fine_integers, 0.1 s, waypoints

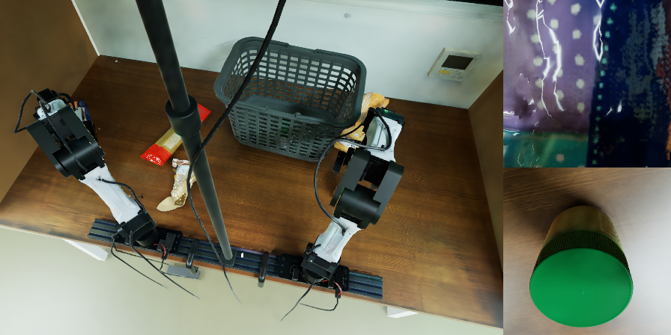R 274 -329 125, -9 2 -100, -21 -98 0, 106. L 248 561 91, 20 20 -96, 59 -80 -4, 69. Camera -222 -116 963, 49 10 -86, 20 -98 0
27407,-32863,12472,-31091,3260,1377,10559,24831,56071,9116,-28409,-9267,-3884,6946

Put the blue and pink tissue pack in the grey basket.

27379,-32829,12461,-31142,3125,1448,10588,25353,55058,9866,-28383,-9323,-3884,2902
